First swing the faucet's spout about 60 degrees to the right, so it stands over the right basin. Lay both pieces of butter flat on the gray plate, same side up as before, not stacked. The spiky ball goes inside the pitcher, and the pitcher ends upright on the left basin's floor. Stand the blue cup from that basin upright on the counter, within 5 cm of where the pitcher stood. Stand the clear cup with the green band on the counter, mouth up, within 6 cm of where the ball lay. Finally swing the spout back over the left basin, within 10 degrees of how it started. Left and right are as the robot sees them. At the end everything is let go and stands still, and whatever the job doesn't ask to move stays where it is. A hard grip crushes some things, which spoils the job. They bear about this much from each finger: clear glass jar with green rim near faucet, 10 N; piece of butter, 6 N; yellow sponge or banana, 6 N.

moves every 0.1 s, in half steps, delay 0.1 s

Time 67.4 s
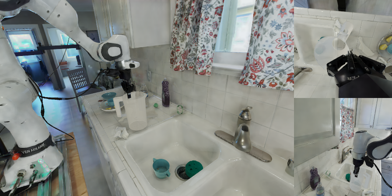C523 R467585456503600496443505582002e387462388

R499496508
R502500506
R502502502
R502504502
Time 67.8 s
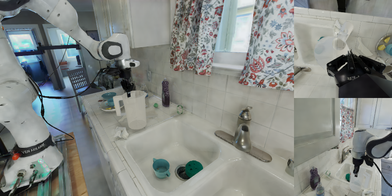C523 R467584457502600497442504581002e387462388

R502506500
R502506502
R502504502
hold
hold
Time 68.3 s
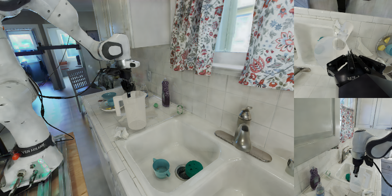C523 R467584457501600496442504581002e388462388

hold
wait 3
R504502496510498501498
R509502493520494501498
R513506487534488502498
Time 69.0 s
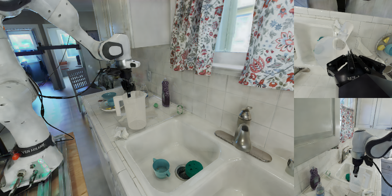C523 R467584457500600498441501581002e388462388

R515508479542484503498
R514508469546482503498
R514506465548480501498
R515504463550480499498
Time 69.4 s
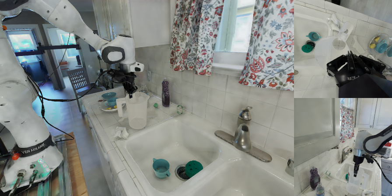C523 R470586456492597522435478572002e389462386

R514504465550482499498
R510508465548482499498
R504516466548480503498
R502520468548478507498
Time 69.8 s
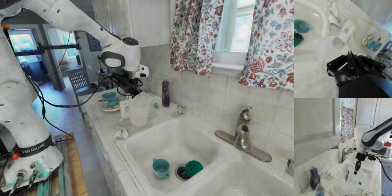C523 R473584453488589544429461559002e390462384

R504524470547478509498
R508526472547478509498
R514526479549478509498
R517528481549478511498
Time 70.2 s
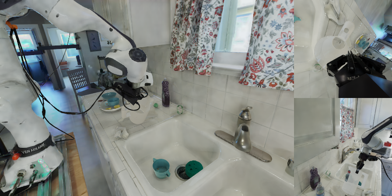C523 R473585448478573565425445536002e398464382

R521526483549480511498
R525528482551480512498
R527528482551480512498
R527534482553480512499
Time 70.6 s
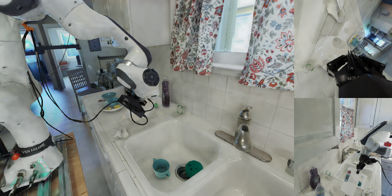C523 R475588445466554577425435513002e412470381

R529540482553480512499
R529546482553480512499
R529552482553480512499
R527556482553480512499
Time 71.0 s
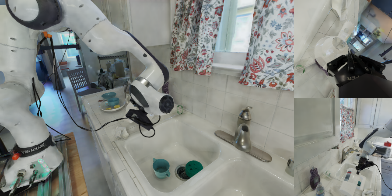C523 R478593442456531584428431488002e429482379

R523554484549480511499
R519544487539484511499
R513538491528488508499
R508528495518490505499
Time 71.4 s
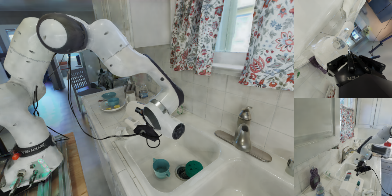C523 R480601440449512585433433469002e443497376

R502520494510492503499
R500512496508492503499
R498510494506494502499
R496510494506496502499
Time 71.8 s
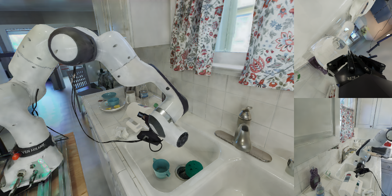C523 R482605440447509585434433466002e447504375

R495512492506496504499
R493510491506496504499
R492508493506496504499
R492506493
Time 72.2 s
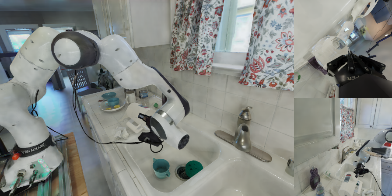C523 R482607440447507584434434464002e448506375

R492502493
R492502493
R490500493
R492500495
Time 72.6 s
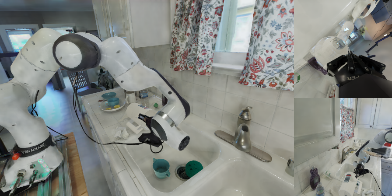C523 R482607440446506584435434463002e449508374

R494498496
hold
hold
hold
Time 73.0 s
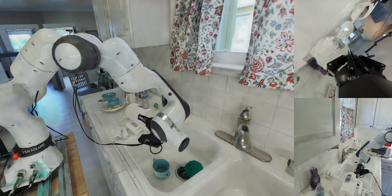C523 R481607439445505584435434462002e449508373

R500496502
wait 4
R500504500
R500510500
R500512500
R502518500
R502524500
R502524500
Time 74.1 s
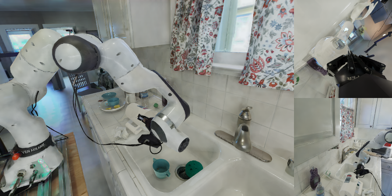C523 R481608439445505583436434462002e449509373

R502528500
R502532500
R500500500500500500499
R500500500
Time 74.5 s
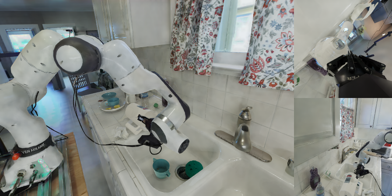C523 R480608439445504583436433461002e450510373

hold
hold
R500500500500500500539
R500500500500500500539
R500500500500500500535
